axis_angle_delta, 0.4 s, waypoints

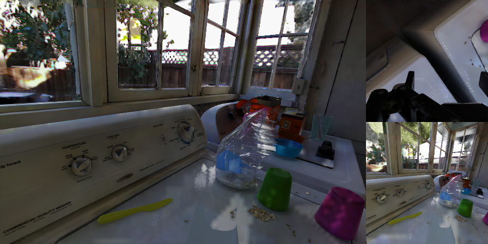R 369 -77 193, 1 29 -96, 34 90 28, 88. Camera 347 679 313, 78 -57 -26, -57 -82 7

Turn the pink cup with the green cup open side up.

position: 0.9 8.6 -3.1; rotation: 0.36 0.47 -0.80 35.3
